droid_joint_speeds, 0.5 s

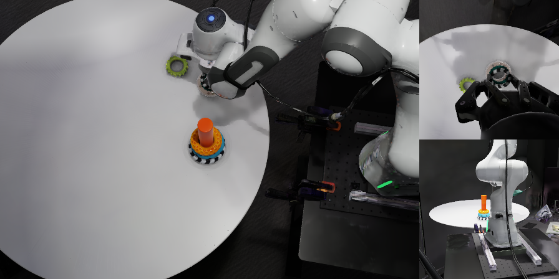R joints -26 29 5 -128 -5 157 -58, 507 -189 49, 0 -2 -100, -66 75 -1, 60. Camera 413 429 1489, 5 -29 -96, -99 -15 0

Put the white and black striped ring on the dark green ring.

[0.01, 0.00, -0.01, 0.00, 0.02, 0.00, -0.01, 0.77]
